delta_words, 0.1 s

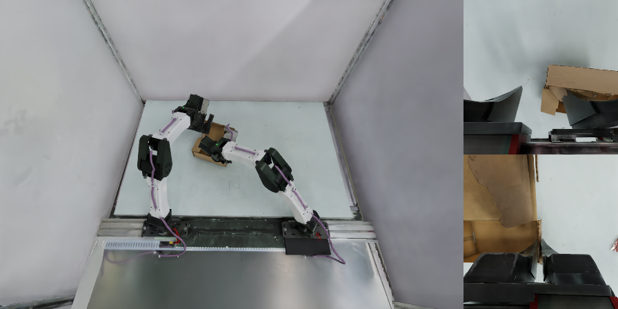R -29 941 533, 24 75 61, 94 -2 -35, 8. L -183 877 660, 4 85 53, 96 12 -26, 88. Camera 985, -1 87 50, 100 1 0

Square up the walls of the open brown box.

R right 0 tipaway 0 close 7 L left 13 up 13 near 6 tipnear 1 cw 4 tipright 4 open 1
